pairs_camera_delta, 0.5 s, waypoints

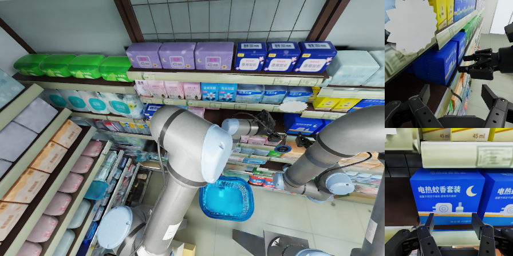R 616 35 767, 21 -60 77, 98 11 -19, 64. L 447 3 731, 94 3 33, 17 81 -55, 85. Camera 765, -10 -55 -83

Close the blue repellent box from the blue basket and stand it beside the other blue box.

R: position x=-13 y=-3 z=-71 rotation rx=-10.5 ry=-0.9 rz=+1.9 grip=+23 | L: position x=-53 y=-22 z=-50 rotation rx=+0.1 ry=+0.0 rz=-0.1
